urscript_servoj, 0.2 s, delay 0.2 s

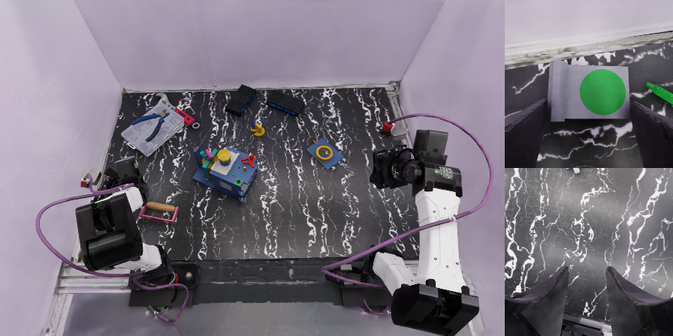R joints -14 55 59 -57 -19 -22, 228 -315 205, 62 17 -77, 26 -97 -1, 37. L joints 19 82 27 5 -50 -42, 233 503 49, 15 86 -49, 99 -17 0, 78. Camera -178 29 962, 50 1 -87, -1 -100 -1
servoj([-0.2375, 0.9573, 1.0219, -1.0021, -0.3267, -0.3769]) # right
rq_move(147) # right
servoj([0.3311, 1.4286, 0.4730, 0.0898, -0.8732, -0.7336]) # left
rq_move(25) # left

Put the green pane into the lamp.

rq_move(163) # right
servoj([0.2242, 1.3735, 0.5771, -0.0772, -0.8476, -0.7810]) # left
rq_move(148) # left
